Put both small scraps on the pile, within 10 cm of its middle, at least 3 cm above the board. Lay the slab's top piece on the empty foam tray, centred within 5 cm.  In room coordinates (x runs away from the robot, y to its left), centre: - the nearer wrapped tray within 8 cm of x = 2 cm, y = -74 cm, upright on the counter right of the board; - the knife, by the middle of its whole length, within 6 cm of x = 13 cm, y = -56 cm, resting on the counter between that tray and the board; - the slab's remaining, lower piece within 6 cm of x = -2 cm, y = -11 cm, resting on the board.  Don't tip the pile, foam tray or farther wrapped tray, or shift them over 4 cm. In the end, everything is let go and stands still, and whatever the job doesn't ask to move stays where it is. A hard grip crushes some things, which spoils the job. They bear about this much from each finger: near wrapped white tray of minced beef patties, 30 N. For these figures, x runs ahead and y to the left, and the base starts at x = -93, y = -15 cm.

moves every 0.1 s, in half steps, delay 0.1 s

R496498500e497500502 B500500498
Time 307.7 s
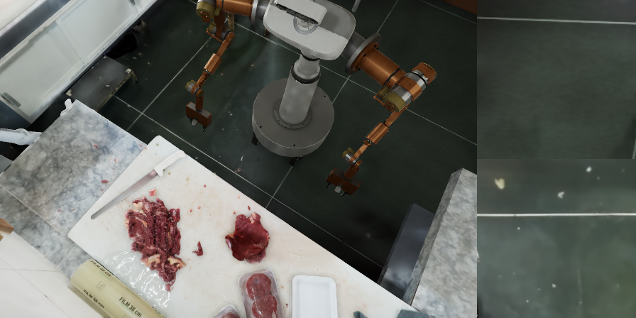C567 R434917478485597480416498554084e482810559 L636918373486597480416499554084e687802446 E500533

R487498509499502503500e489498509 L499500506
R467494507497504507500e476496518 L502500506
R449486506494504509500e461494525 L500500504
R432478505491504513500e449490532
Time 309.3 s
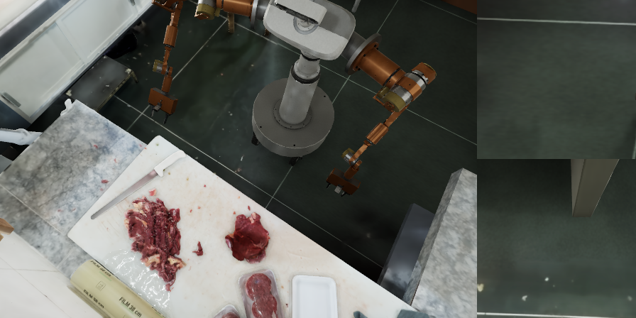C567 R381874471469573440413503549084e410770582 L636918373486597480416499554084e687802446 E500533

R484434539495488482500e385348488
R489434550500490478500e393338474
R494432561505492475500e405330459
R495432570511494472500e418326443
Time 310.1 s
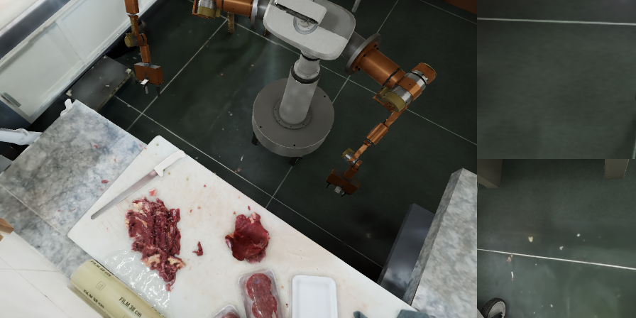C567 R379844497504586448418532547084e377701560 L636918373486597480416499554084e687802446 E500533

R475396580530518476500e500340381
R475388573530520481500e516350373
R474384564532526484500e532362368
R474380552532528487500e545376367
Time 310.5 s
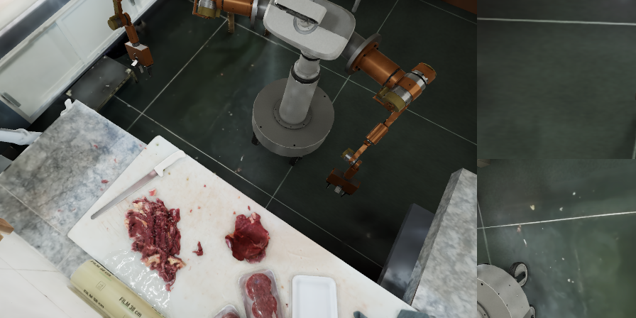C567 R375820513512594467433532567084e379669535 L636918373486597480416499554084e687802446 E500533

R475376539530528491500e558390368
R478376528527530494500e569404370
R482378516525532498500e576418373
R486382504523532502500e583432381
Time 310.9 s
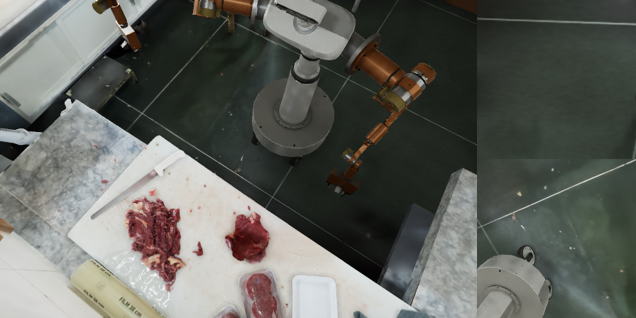C567 R371797519512598482449522583084e391650512 L636918373486597480416499554084e687802446 E500533

R490388495519530504500e586444390
R494396487518528505500e586456400
R500410481513526506500e581468412
R502416477510524505500e577476420
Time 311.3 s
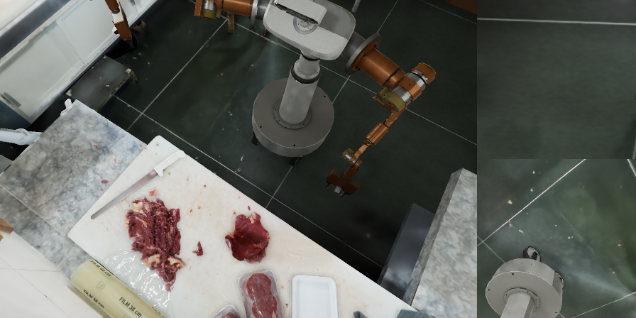C567 R370772518506600494471507595084e410637488 L636918373486597480416499554084e687802446 E500533

R504426476509522506500e572484430
R505438475507520507500e565488442
R507450477506516506500e555492453
R504462481503512505500e541496464
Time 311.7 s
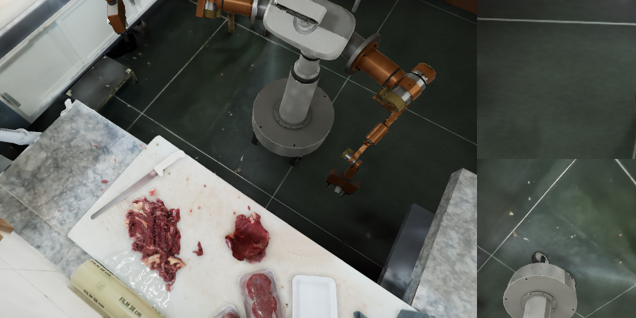C567 R372759514502600498484502599084e423634477 L636918373486597480416499554084e687802446 E500533

R502474485502508503500e529500474
R501486490e514502484
R500498496e503502493
hold
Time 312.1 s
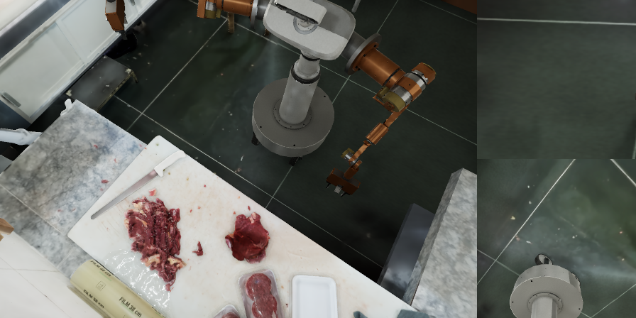C567 R372754512500600500488500599084e429633472 L636918373486597480416499554084e687802446 E499534

hold
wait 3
E264534
E264534
E307514
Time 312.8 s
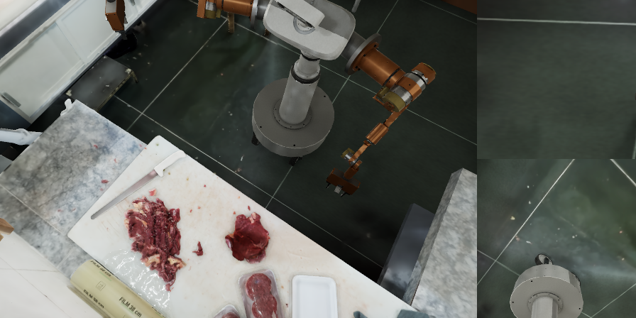C567 R372754512500600500489500599084e429633472 L636918373486597480416499554084e687802446 E482538

E376501
E448501
E489501
hold
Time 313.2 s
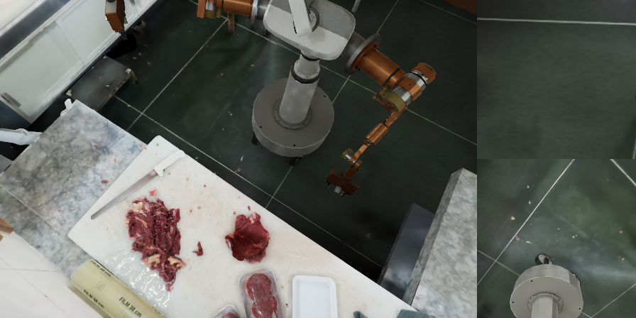C567 R372754512500600500489500599084e429633471 L636918373486597480416499554084e687802446 E453540

B501502506
B502503512
B503504517
B504505519
B505505521
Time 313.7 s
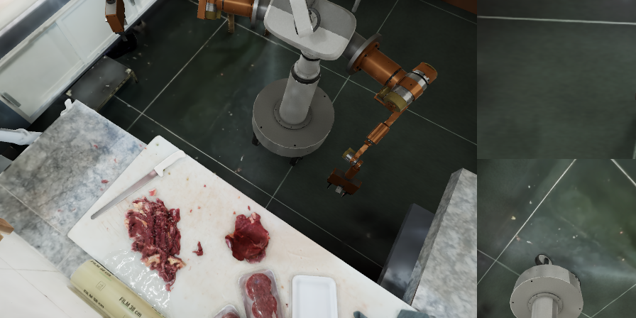C567 R373754507500600500487500599084e431633468 L639918373487597480415499553084e688802447 E453540

B505505521
B505505521
B505505521
B505505521
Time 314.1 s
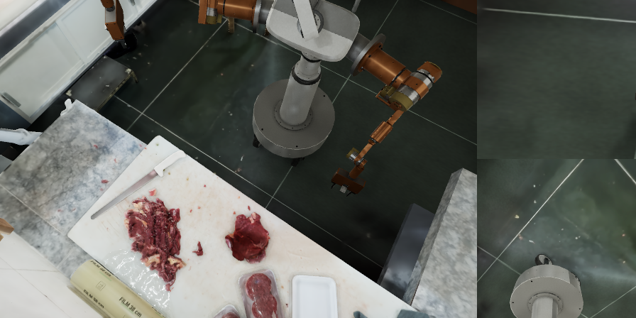C567 R374754497500600500483500599084e433633460 L645918373488597480413499549084e691802449 E453540

B505505521
B505505521
B505505521
B505505521
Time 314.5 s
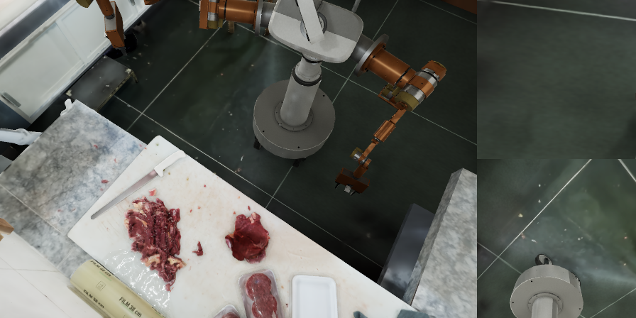C567 R375754487500600500479500598084e436633453 L651918374488597479411499546084e694802452 E453540

B505505522
B505505522
B505505522
B505505521
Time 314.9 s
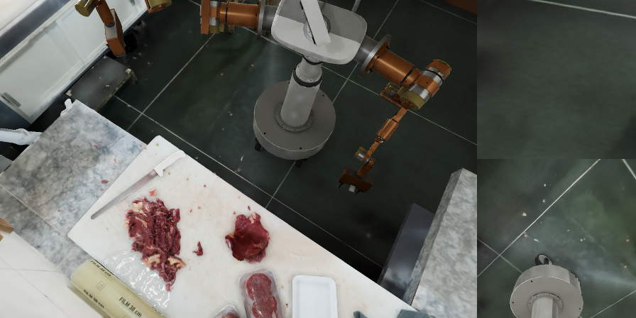C567 R377754477500600500475500597084e439633445 L657918375489597479409499542084e697802454 E453540

B505505521
B505505521
B505505521
B505505521
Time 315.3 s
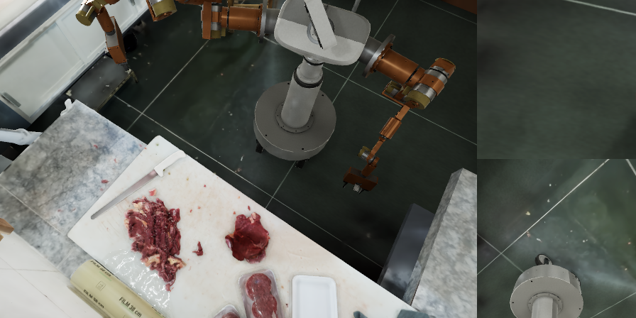C567 R379754467500600500472500596084e442633438 L662918376490597478408499539084e700802457 E453540

B505505521
B505505521
B505505521
B505505522
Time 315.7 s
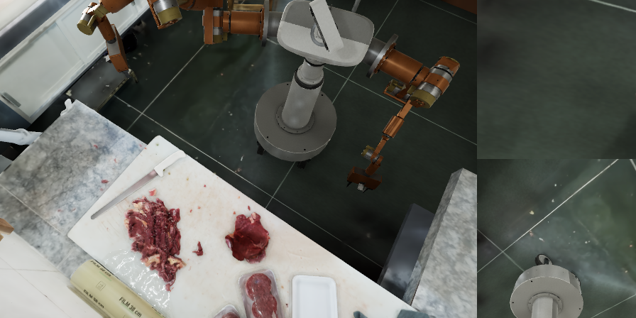C567 R381754457500600500468500595084e446633430 L668918377491597478406499535084e703802459 E453540

B505505522
B505505522
B505505521
B505505521
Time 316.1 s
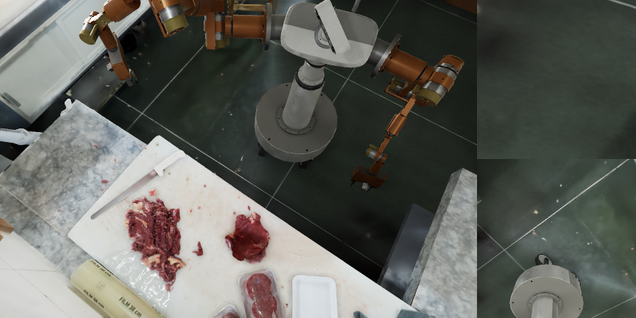C567 R384754447500600500464500593084e450633423 L674918379492597478405499531084e705802462 E453540

B505505521
B505505521
B505505521
B505505521
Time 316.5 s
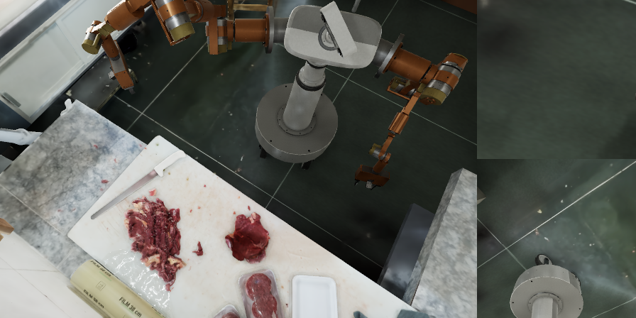C567 R388754438500600500461500592084e454633416 L680918381493597477404499528084e708802465 E453540

B505505521
B505505521
B505505522
B505504522
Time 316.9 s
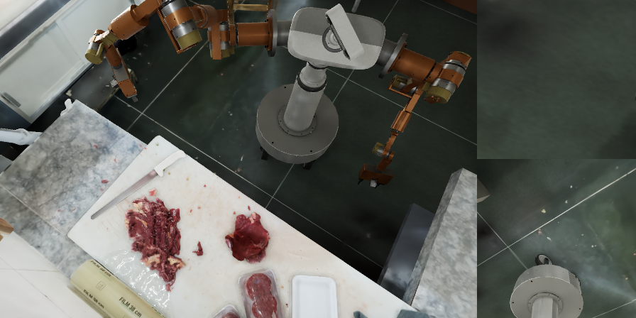C567 R391754430500600500458500591084e458633410 L685918382493597477403499524084e710802468 E453540

B505504521
B505504521
B505505521
B505505521
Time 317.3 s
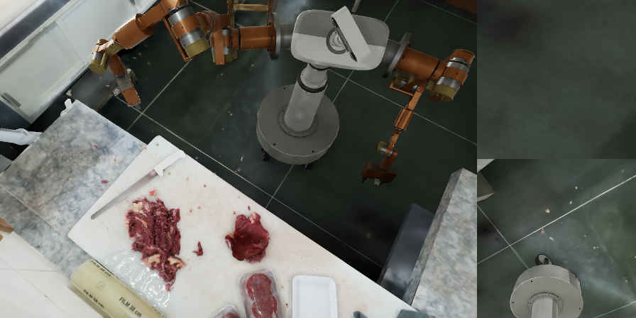C567 R395754420500600500454500589084e462633403 L690918385494597477402499521084e712802471 E453540

B505505521
B505505522
B505505522
B505505522
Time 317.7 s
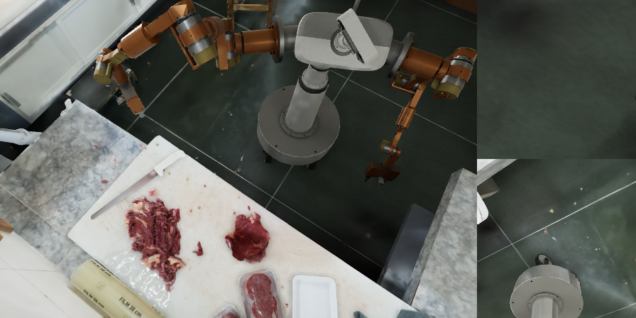C567 R399754411500600500451500587084e467633397 L696918387495597477401499517084e714802474 E453540

B505505521
B505504521
B505504521
B505504521
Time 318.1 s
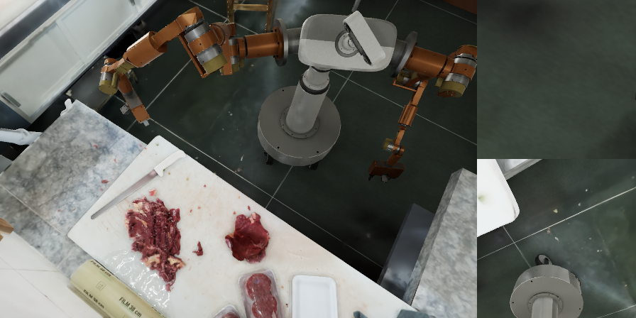C567 R404754402500600500447500585084e473633390 L701918390496597477401499513084e716802478 E453540

B505505521
B506505521
B506505521
B505505521
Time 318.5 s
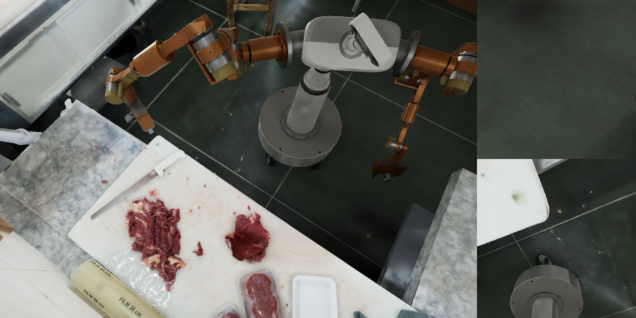C567 R409754392500600500444500583084e479633384 L707918393497597476400499508084e718802481 E453540

B505505521
B505504521
B505504521
B505504522
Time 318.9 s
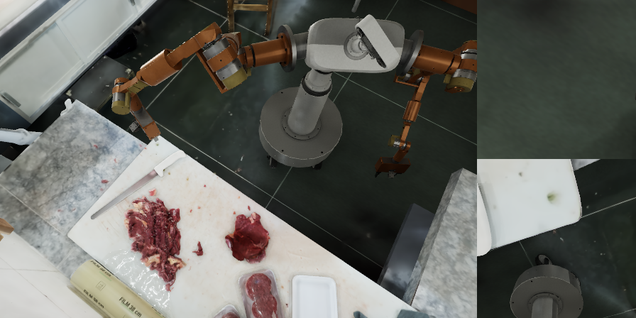C567 R414754385500600500441500581084e484633378 L712918396498597476400499505084e720802484 E453540

B505505522
B505505522
B505505521
B505504521
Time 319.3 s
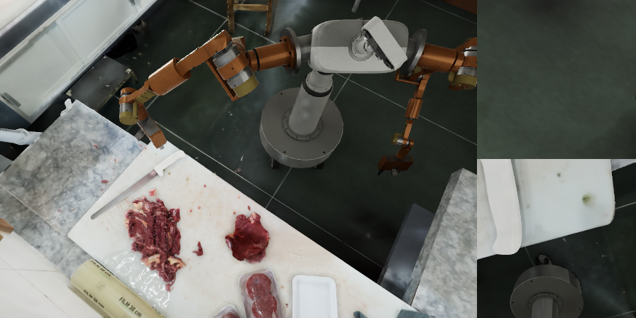C567 R421754375500600500437500578084e490633372 L718918399499597476400499501084e721802488 E453540

B505504521
B504503516
B503502510
B502501505
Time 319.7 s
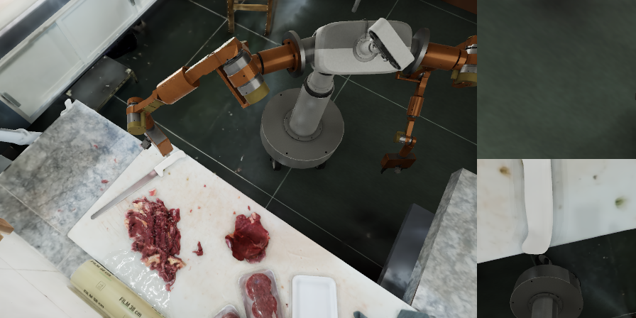C567 R426754368500600500435500576084e495633368 L722918402500597476400499497084e722802491 E453540

hold
hold
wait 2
R494532489e481514485
R484606472e435548452
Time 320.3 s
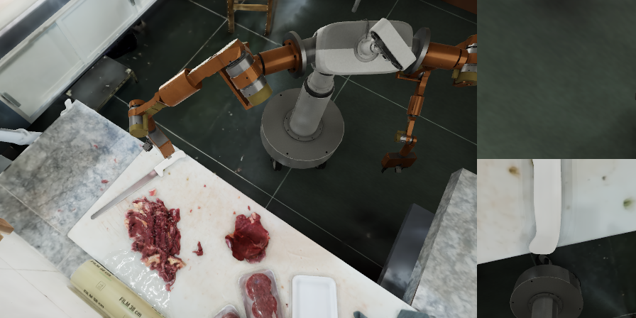C567 R426755367500600500435500576084e494635366 L722918403500597476400499497084e723802492 E453540

R478660469e403576433
R485630484502502499500e421566450
R495560496e463532478
R500512500
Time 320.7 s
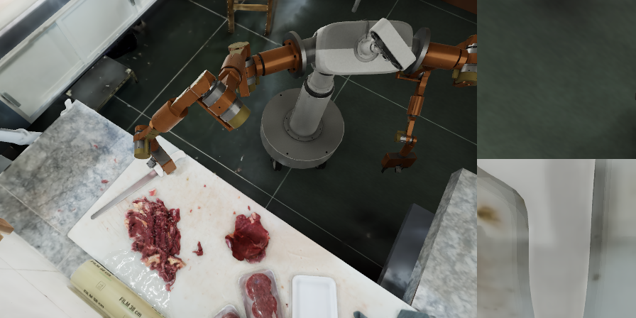C567 R423781362501600501435500576084e481645356 L722918403500597476400499497084e723802492 E453540

hold
hold
hold
R500500500500500500460
R498500501500500500460
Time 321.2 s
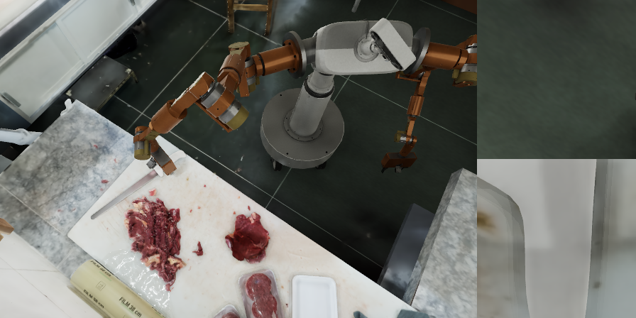C567 R423781362501600501435500576064e480646356 L722918403500597476400499497084e723802492 E453540

R500500500500500500460
R500500500500500500464
R500500500500500500479
R500500500500500500482
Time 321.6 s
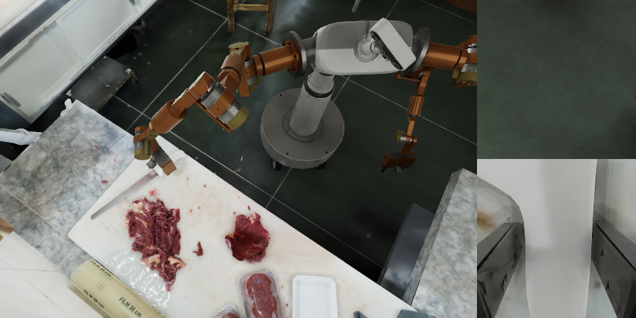C567 R423781362501600500435500576031e479646356 L722918403500597476400499497084e723802492 E453540

R500500500500500500482
R500500500500500500482
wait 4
R489496499497498500490e488496507
R461488495496494498490e462490522
R424476493496488498490e432488540
R393470502496484498490e409488555
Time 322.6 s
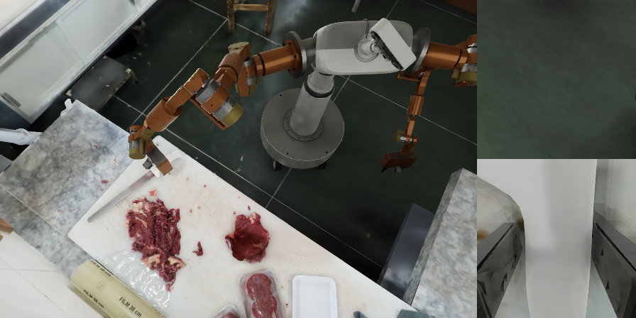C567 R418779360501600499432502573031e474645359 L722918403500597476400499497084e723802492 E453540

R372468517497484500490e394494566
R367472534500484500490e395500570
R377480544503486500490e404508566
R401488545504488502490e426512554
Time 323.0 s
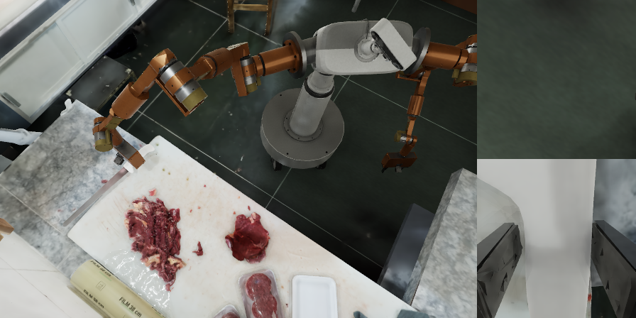C567 R392772364501600498423502564031e455644371 L722918403500597476400499496084e723802492 E453540

R439496532502494503490e456508534
R477500513e483504513
R497500502
hold
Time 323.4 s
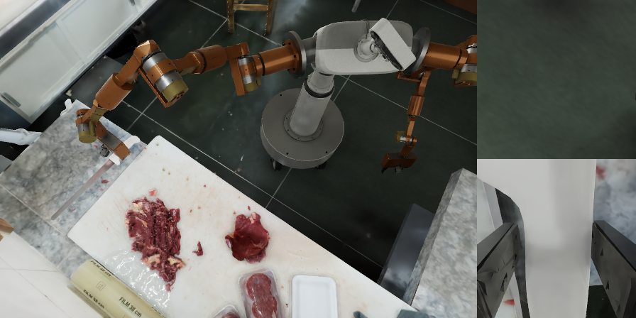C567 R380772371500600500421500561031e445646378 L722918402500597476400499497084e723802492 E453540

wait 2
R484536499502496499490e475528491
R455602504502492499490e433576481
R451614515e426584486
R475560517e462544497
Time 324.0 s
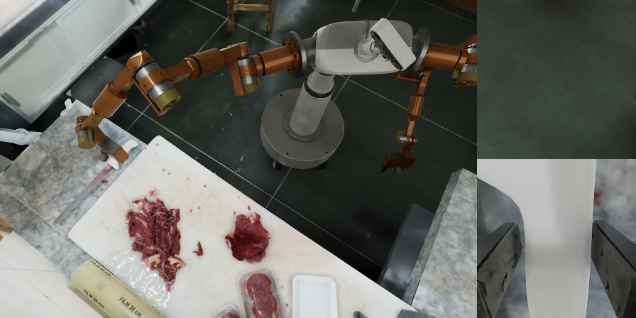C567 R374787371501600500419501559031e438653376 L722918403500597476400499497084e723802492 E453540

R493514508
hold
hold
hold
R500500500500500500520
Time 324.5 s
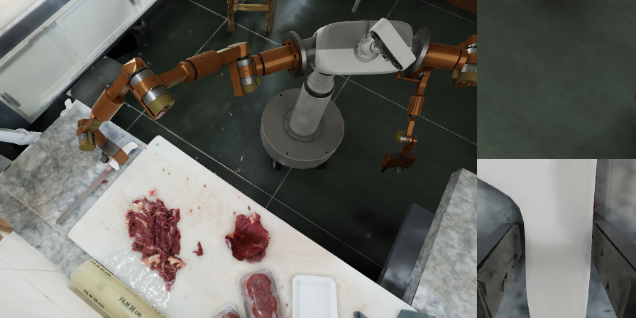C567 R373789372501600500419501559031e434657376 L722918402500597476400499497084e723802492 E453540

R500498500500500500520
R500486500500500500509
R500476500
R500472500
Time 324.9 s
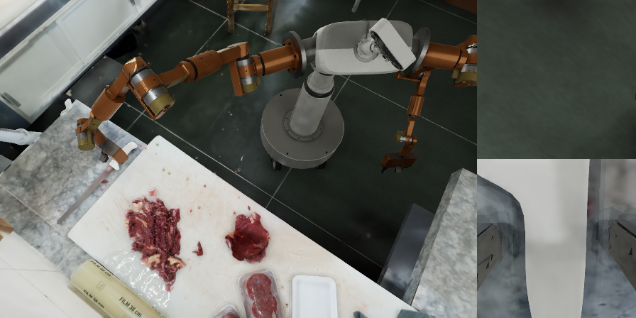C567 R373786372501600500419500559050e435656376 L722918402500597476400499497084e723802492 E453540

R502472499
R500482497
R499494498
Re497496510
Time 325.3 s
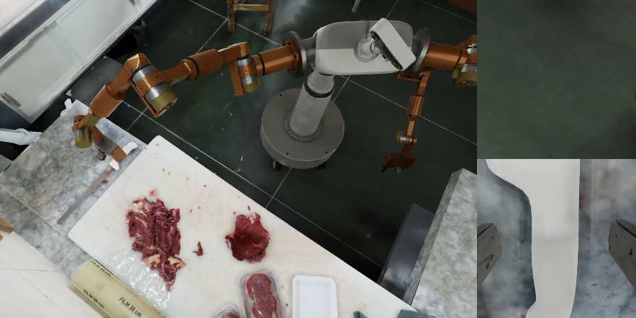C567 R373782372500600500419500559050e437654377 L722918402500597476400499497084e723802492 E453540

hold
hold
hold
hold
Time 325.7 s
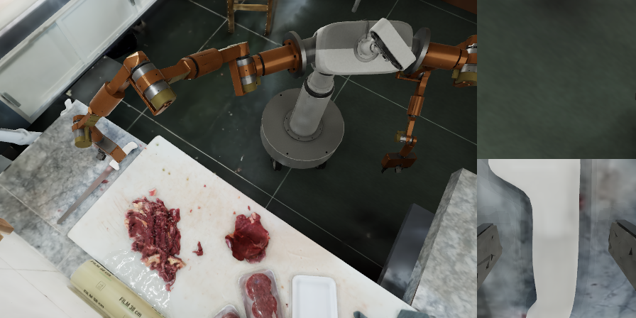C567 R373782372501600500419500558050e439651377 L722918402500597476400499497084e723802492 E453540

R522492470496492501500e516484501
R577472400485472504500e555452496
R639448339478454507500e599420497
R680428322475442510500e626406506
R670428360479446512500e619418516
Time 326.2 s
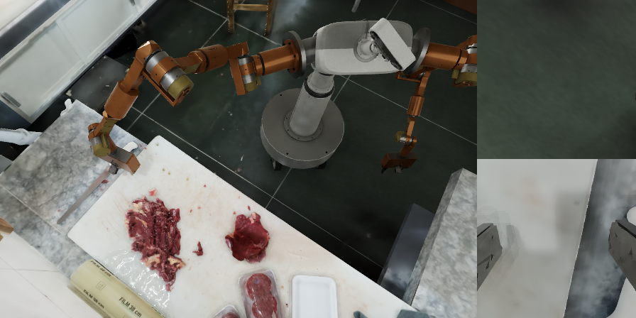C567 R392774350498599489407502538050e449643378 L722918402500597476400499497084e723802491 E453540

R621448414486464508500e586446517
R551478465494484505500e537478509
R508494494
hold
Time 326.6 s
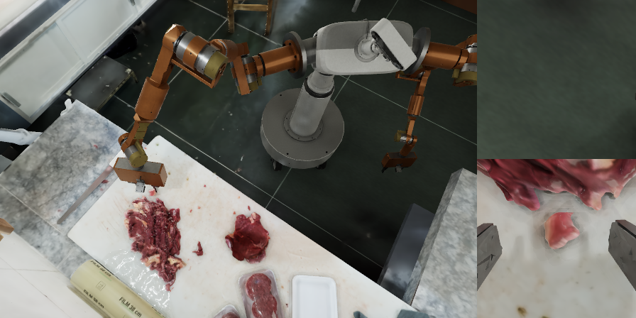C567 R415766332497598479401500515050e465633379 L723918403500597476400499496084e723802492 E453540

hold
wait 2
R500532500e485516487
R501590502e456544466
R502602509e449552463
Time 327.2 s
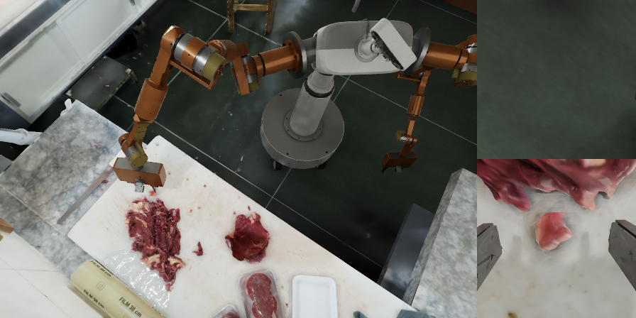C567 R413774333496598479401499515050e463635377 L723918403500597476400499496084e723802492 E453540

R499554508e473528481
R498514504
R500502500
hold
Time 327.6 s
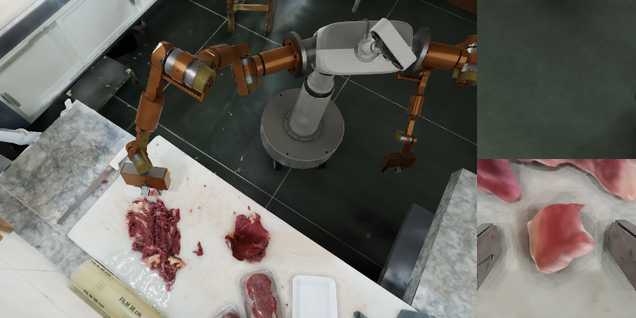C567 R414781334497598479401500515050e458640373 L722918403500597476400499496084e723802492 E453540

hold
R498500501500500500460
R501500502500500500460
R500500500500500500478
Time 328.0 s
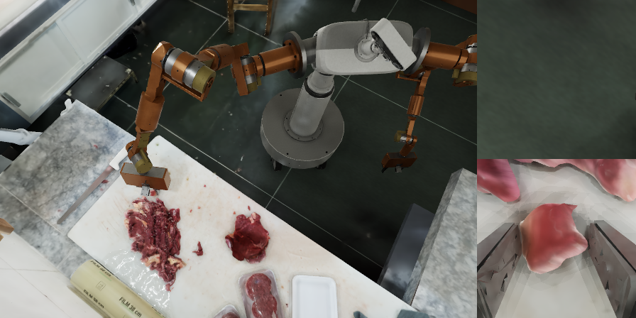C567 R414781334497598479401500515025e458640373 L722918403500597476400499496084e723802492 E453540

R498500501500500500485
R500500500500500500485
R500500500500500500485
hold
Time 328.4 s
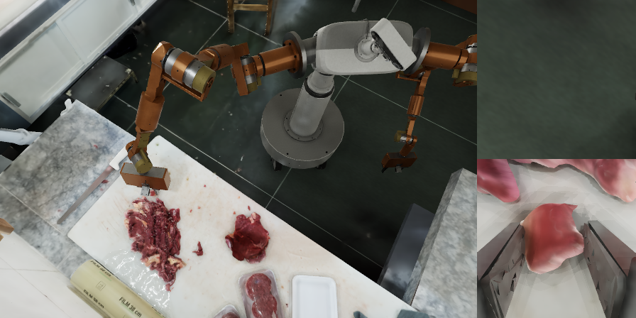C567 R414781334497598479401500515025e460638375 L722918403500597476400499496084e723802492 E453540

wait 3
R499466496e517484509
R500388493e552448538
R499328496e578424566
R500352503e565438561
R500430503e530474530
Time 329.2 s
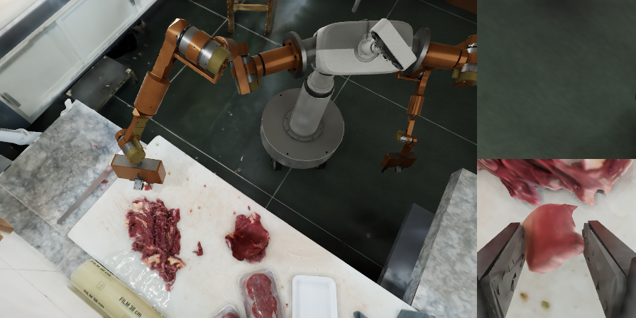C567 R414757333497598479401500515025e468630381 L722918403500597476400499496084e723802492 E453540

R501486502
hold
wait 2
R500502487500496500490e498506491
R502506450502486499490e492518470
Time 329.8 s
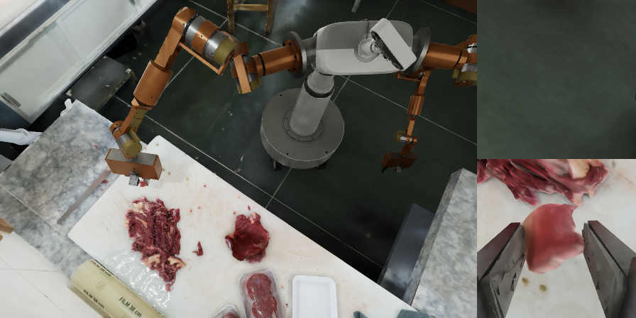C567 R414752333496598479401499514025e471629383 L722918403500597476400499497084e723802492 E453540

R506512410503474500490e487534447
R513520382501464502490e485548431
R517526371500460500490e480558425
R518530375502462499490e478564426
